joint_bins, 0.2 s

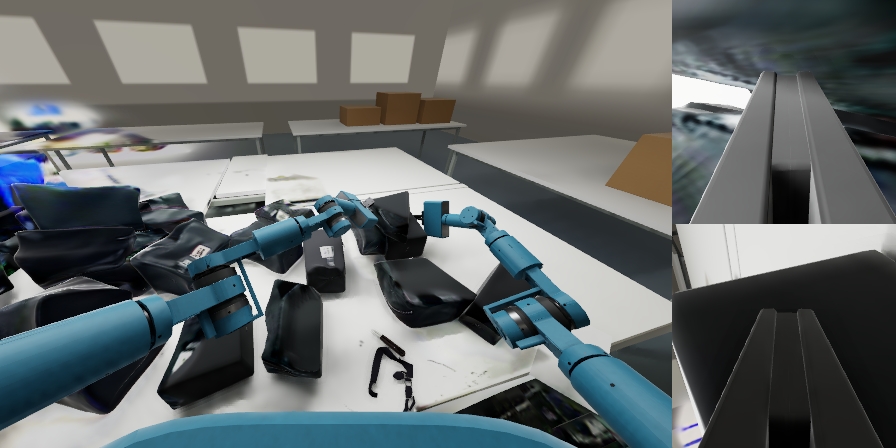R joints 161 -83 60 32 60 -38 -114, 869 -347 97, 80 43 -42, -43 -8 -90, 0. L joints -151 -115 151 -39 -15 36 -7, 768 -127 179, 68 -54 -49, -72 -59 -35, 0. Torso joints 132. Base. Camera 56 2 607, 83 0 -56, 0 -100 0

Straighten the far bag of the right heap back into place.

128 128 128 128 128 128 128 0 128 128 138 132 129 123 121 0 128 128 128 128
